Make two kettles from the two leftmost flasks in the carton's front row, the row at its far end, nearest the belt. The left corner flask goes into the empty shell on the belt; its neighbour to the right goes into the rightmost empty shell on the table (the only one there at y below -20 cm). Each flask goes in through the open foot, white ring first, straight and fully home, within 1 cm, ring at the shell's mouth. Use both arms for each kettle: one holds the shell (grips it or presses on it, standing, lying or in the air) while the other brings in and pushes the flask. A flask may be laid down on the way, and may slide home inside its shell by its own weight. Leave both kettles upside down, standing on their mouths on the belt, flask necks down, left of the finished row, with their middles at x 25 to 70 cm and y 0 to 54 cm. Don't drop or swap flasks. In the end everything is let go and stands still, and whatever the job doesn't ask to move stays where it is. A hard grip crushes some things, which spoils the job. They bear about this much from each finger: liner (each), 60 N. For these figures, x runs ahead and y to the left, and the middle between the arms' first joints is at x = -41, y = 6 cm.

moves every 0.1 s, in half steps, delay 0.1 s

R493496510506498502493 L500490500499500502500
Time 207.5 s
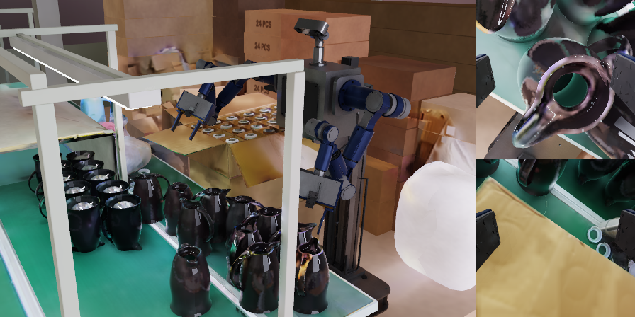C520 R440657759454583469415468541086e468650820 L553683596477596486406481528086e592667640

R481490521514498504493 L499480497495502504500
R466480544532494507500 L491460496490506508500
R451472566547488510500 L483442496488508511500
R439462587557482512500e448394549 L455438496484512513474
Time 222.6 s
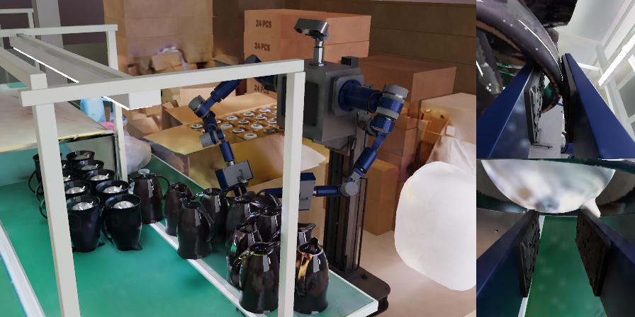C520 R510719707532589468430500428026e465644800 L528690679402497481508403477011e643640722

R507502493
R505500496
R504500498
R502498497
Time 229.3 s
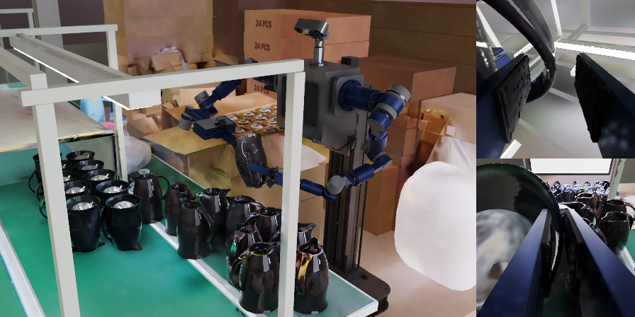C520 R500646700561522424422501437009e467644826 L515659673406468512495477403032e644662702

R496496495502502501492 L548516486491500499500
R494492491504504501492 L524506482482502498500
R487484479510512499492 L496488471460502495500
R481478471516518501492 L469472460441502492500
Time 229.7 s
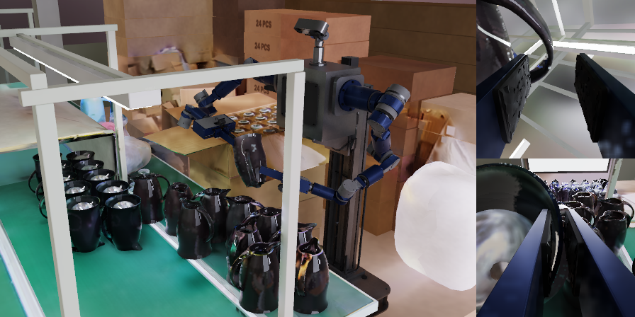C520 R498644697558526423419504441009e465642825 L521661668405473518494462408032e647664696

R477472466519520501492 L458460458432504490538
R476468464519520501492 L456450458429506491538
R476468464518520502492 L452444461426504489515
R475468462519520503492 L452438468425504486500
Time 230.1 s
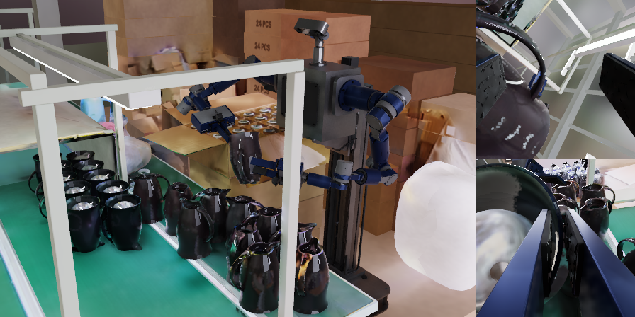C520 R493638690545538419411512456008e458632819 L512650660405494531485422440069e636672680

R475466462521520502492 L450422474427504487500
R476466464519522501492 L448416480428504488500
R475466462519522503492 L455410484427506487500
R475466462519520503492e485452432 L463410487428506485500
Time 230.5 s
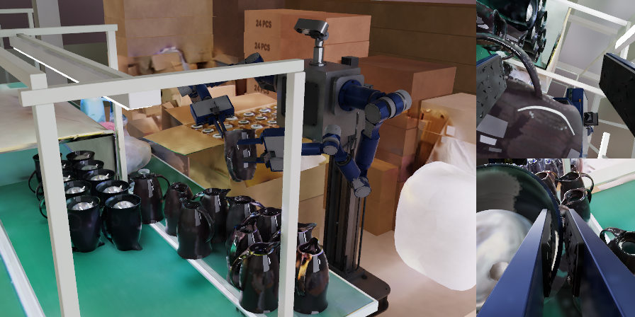C520 R488632682532551420405517473008e453620809 L502634657408523532473404489069e605671660

R477466463519520501492e492454430 L473412487428506485500
R477466463519520501492 L482416488427508483500
R477468463519520501492 L492418490428508481500
R477468463521522502492 L497422491431508480500
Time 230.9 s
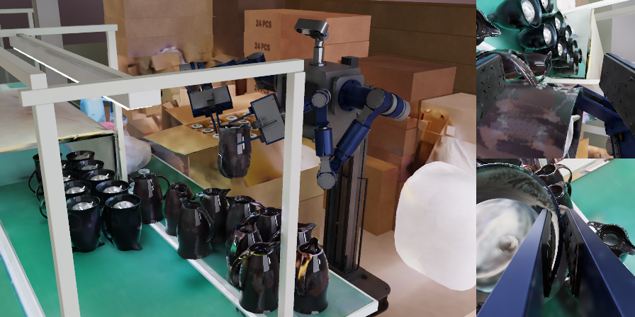C520 R482625674520563425402520491008e451608794 L498618654415550517460418541069e573650639

R477468463521522502492 L504430491432508479500
R477466463519520501492 L510430492431508480500
R481470468516518501492 L512438493438506480500
R481474471516516501492 L512448493446506480500
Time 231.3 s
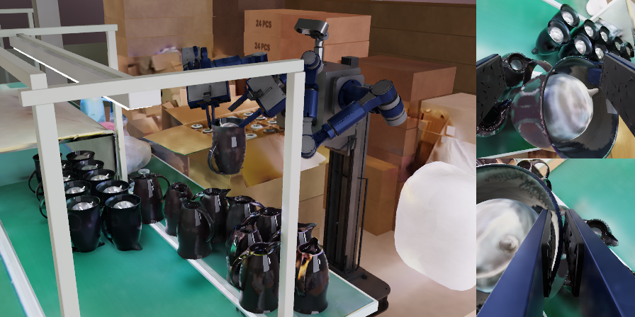C520 R477619667508574433402519510008e454596780 L499604652426566492452455576070e556621632

R488482478512510501492 L508462498463506490500
R493486486506508502492 L506476502477502494500
R498494496 L503490502491500496500
L501496503
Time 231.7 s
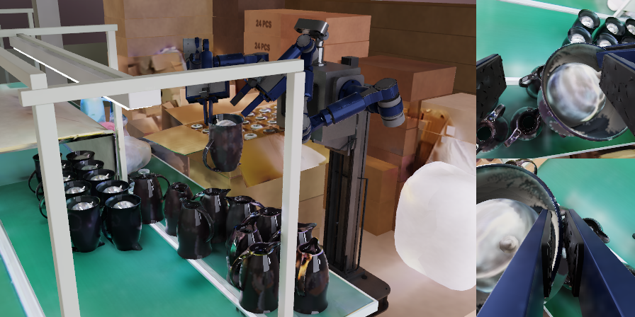C520 R475616664504578437403518516008e457589774 L501599652430569481452475584070e552608633

hold
hold
hold
L496512499502500501460
L492522497503500499460
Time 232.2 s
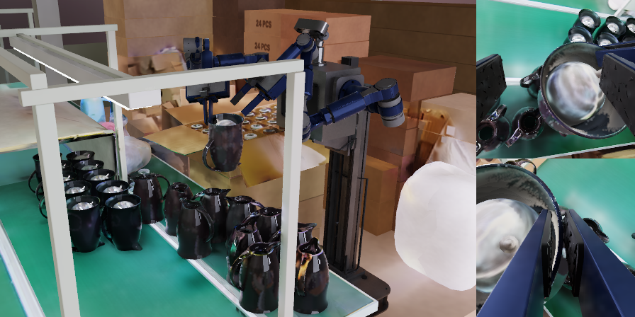C520 R475616664503578437403518517008e457589773 L501600652430569481452474584047e552609633

L490530493502500497470
L487536494502500497483
L486538496501500498494
L486538496
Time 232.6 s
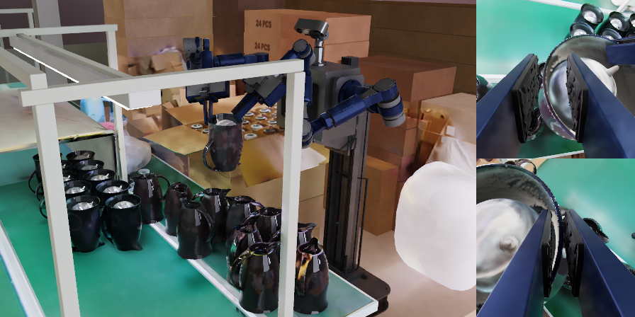C520 R475616664503578437403518517008e457589773 L498607651431570482452474584019e554614632

L486536496501500498500
L488534497e508536506
L489528498e507532512
L493522500
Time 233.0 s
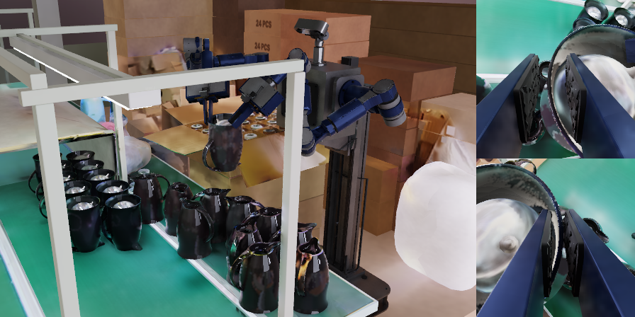C520 R475616664503578437403518517008e457589773 L495614650432571482451474583018e556620631

L497512501502500501482
L498502499500500500482
L498500499501500498493
L500500500503500499493
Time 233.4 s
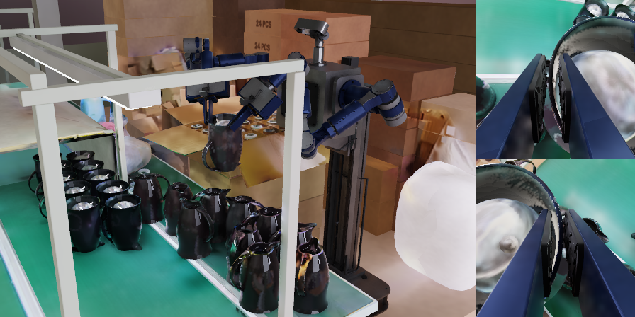C520 R475616664503578438403518517008e457589773 L495615650432571482452475584008e556623631

L500500500502498501493
hold
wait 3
R500500500500500500514
R500500500500500500514
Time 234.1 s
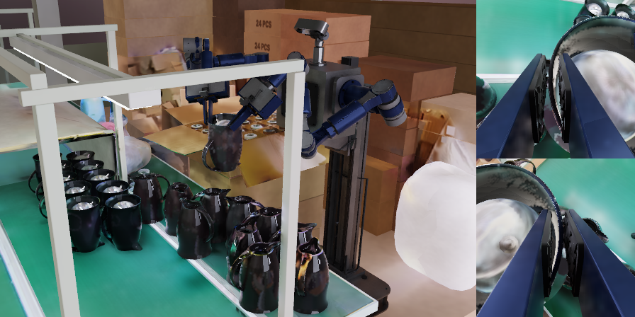C520 R475616664503578437403518517015e457589773 L495616650432571482451474583008e556623631

R500500500500498500506
hold
R499488504
R497476508
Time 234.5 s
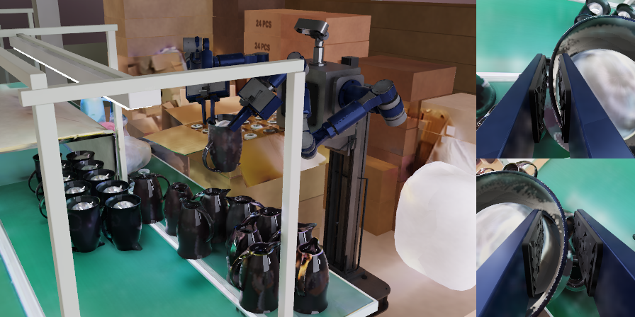C520 R475614664504578437403518517021e457588774 L495616650432571482452475584008e556623631

R498458513 Le498508513
R498444521 L501500498e498508513
R487466527503504499500 L493506478500486500493
R474500531506508499500 L483510457497474501493
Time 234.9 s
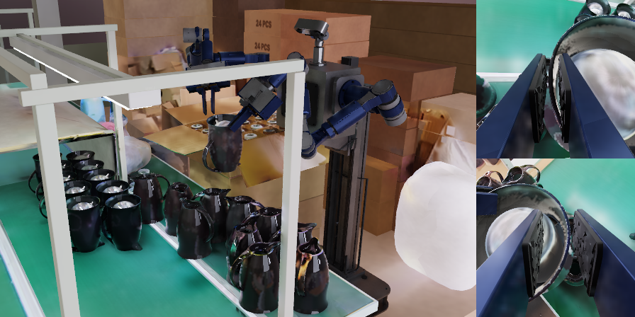C520 R475605667504578437403519517021e457584775 L494616648433571480448475582008e556624632

R459530543509512497500 L473518432496462502493
R447548554512518496500 L466524410495450504493
R444558559513520494539e482532534 L465528405493448503493
R445558557512518496539e483536532 L465532409494450501493e500512514
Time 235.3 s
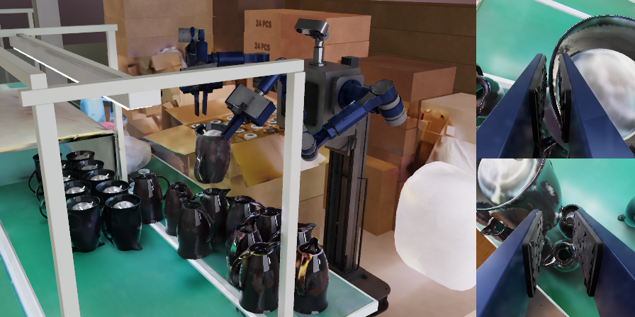C520 R465614678499583444407519530044e454586782 L487621631443569456424475560008e557624630

R445560557514518497515 L463536408496454502493e499514519
R448562556515520496500 L464540413497460501493
R451564556517522497500 L461544418497466498493
R452566557517522497500 L459548422497470498493
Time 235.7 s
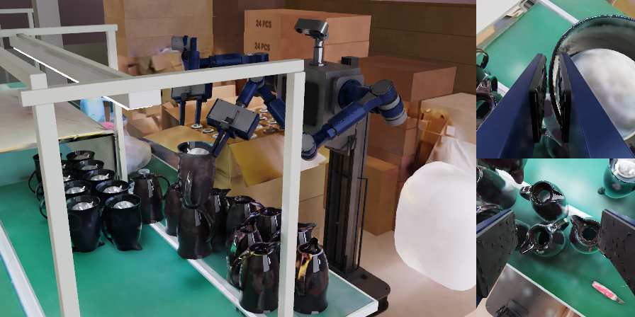C520 R453627690493588454413517546060e451591788 L479630612459567438409476534008e557624631

R456566555517522497500 L460558430498480496493
R457570553518522498500 L459566436499488494493
R458570552518522498500e497532508 L463576447501492496493
R456570552517522497500e498534511 L470582456501496496493
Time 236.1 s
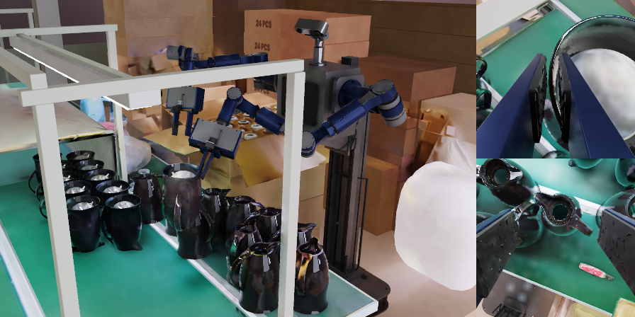C520 R444642702488594468422511562060e450595793 L470644598468568434405478523008e556623632

R454570554515522496500 L475592466501498496493
R454566554515522496500 L482596473501498496493e501522520
R453566553514522497500 L486600481e503526524
R452566554514522497500 L489606491498500496493
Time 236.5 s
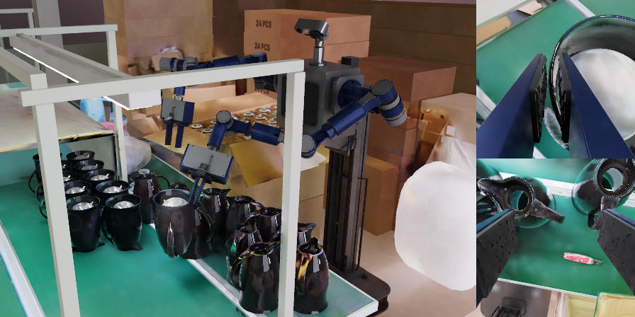C520 R434656713486597480434505575060e450601796 L465665590471569434404479520008e557626633

R457560550512520496500 L495600497
R456556548512518496500 L498594499
R472538532507510497500e502524504 L499570502
R487518516503506499500e501518503 L501552506
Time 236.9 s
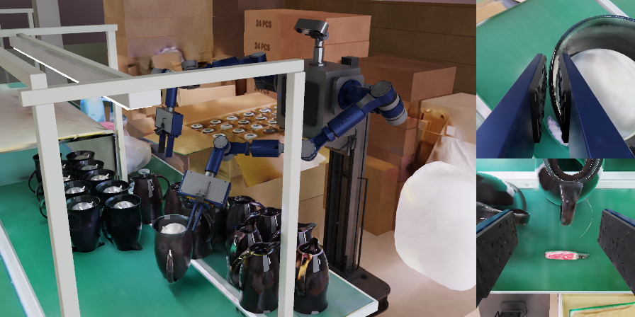C520 R425668723486598490445500583060e450604798 L464684589472569434404480520008e558630636

R496510507 L498534506
L501524506
L501514506
L501514506
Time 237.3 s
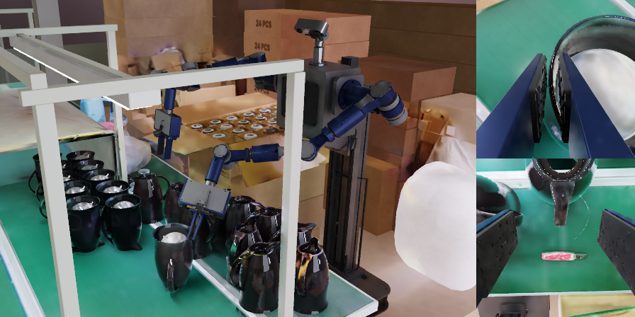C520 R425668723486599491446500584060e450606799 L464690589471569434404479520008e558631637

L499508504
L498502506
L500500507
L501502506
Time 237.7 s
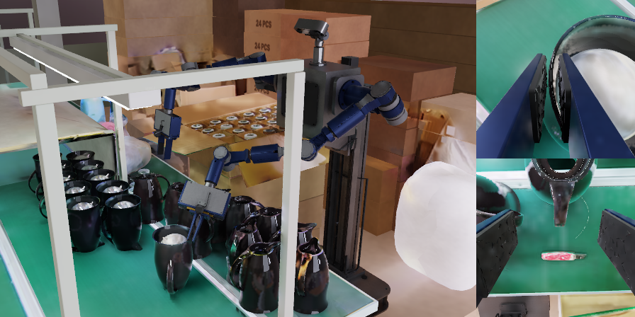C520 R425668723486599491446500584060e450606799 L464690589471569434404479520008e558631637

L501502506
L499500504
hold
hold
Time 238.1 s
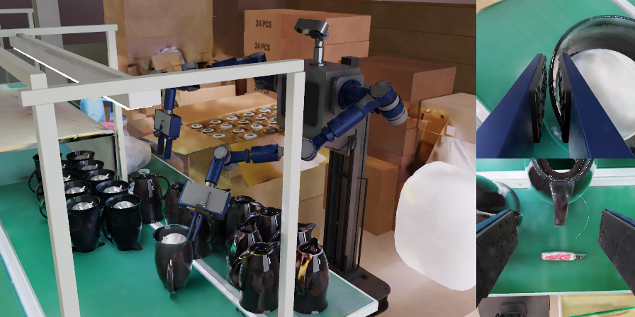C520 R425668723486599491446500584060e450606799 L464690590471569433404480521008e558631638

hold
R500500500500500500484 L500500500501500498514
R500500500500500500484 L500500500500500500512
R500500500500500500494
L502500501
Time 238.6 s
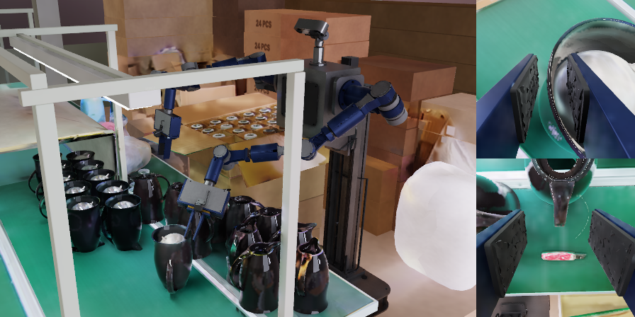C520 R425668723486599491446500584045e450606799 L463689590470569434405479521020e558631638

R497512501 L503490502
R494522501 L504482505
R488540499500504500500 L507468512
R487556498 L511454517
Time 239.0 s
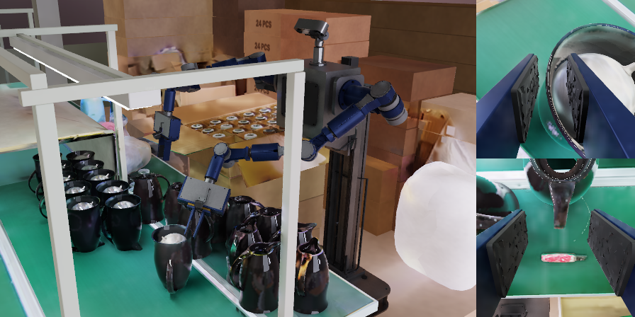C520 R423673723485598491447500585044e450609799 L464685591470568433405479521020e558632637

R489562498500502500500 L514450519
R488562497 L515450517
R491550496501502498500 L514458512
R495542497 L513464509
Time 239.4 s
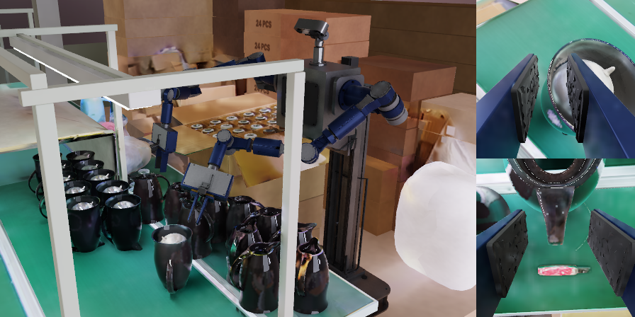C520 R420686723486599492449500586044e451614798 L466674595470568433405479521020e559633636

R498532496 L510476507
R497524498 L507482504
R498512499500500500460e503516499 L503490502
R500502500500500500460e503512499
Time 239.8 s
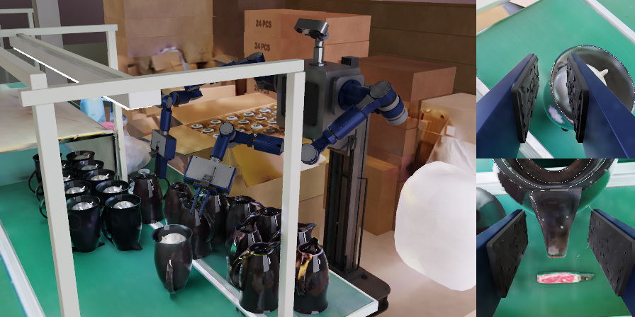C520 R420691723486599492449500586025e452616797 L468670596470568434405479521020e560633635

R501502503500500500476
R500500500500500500476
R500500500500500500476
hold
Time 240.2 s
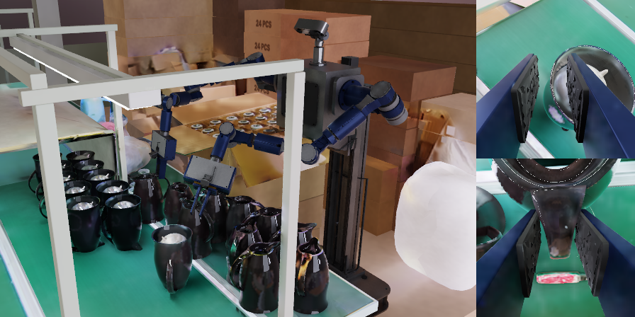C520 R420691723486599492449500586025e452617797 L468670596470568433405479521020e560634635

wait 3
R500486500 L501494513499506497540
R499474502 L501490524499512497540
R501448506 L502478547496526495517
R504424508 L504470565493540493500
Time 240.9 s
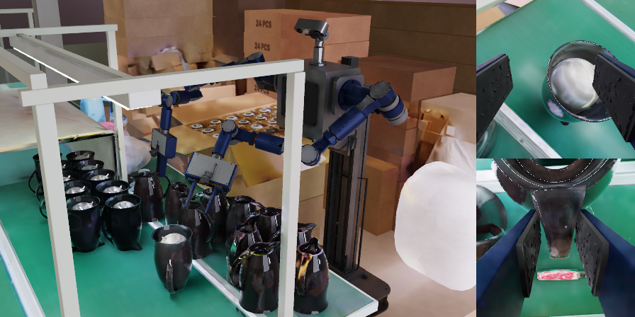C520 R421686723486599492448500586025e452614798 L468667602465568436407482532059e561636634

R504404512 L504464587494550491500
R509394516499498502490 L505458597492554490500
R511392519 L504458602492558490500e515528510
R514392522498498499490e495466511 L503460603492560490500e511524517
